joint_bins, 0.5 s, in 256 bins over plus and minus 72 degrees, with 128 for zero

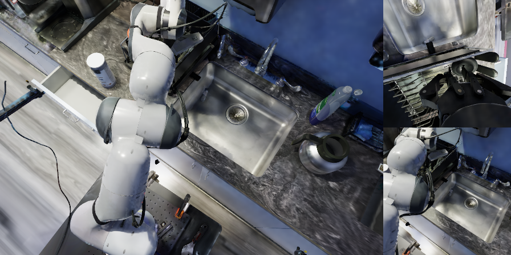R joints 9 45 17 -67 -9 102 -48, 666 254 331, -16 0 -99, -94 31 15, 37. Camera 146 -168 1240, 30 19 -93, 52 -85 0

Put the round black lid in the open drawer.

128 131 128 132 129 125 131 111
